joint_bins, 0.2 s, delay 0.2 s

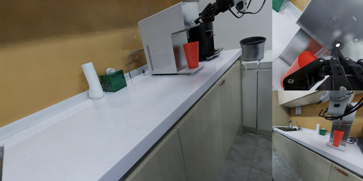R joints -23 0 -24 -126 96 132 19, 542 -383 276, 94 7 -33, 26 -76 59, 0. Camera 188 443 241, 74 -60 -30, -67 -70 -25

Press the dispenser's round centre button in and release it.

129 131 129 131 129 129 128 1
